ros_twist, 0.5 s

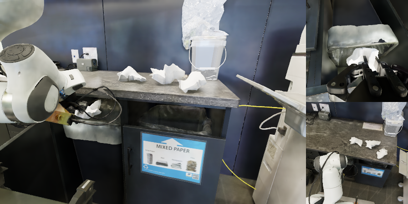R 546 191 -83, 71 21 -67, -13 98 17, 22. Camera 35 -250 151, 93 21 -31, 23 -97 2

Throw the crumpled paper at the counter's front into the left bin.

twist: {linear: {x: 0.126, y: 0.025, z: -0.042}, angular: {x: -0.01, y: -0.19, z: -0.05}}
gripper: {position: 0.000}
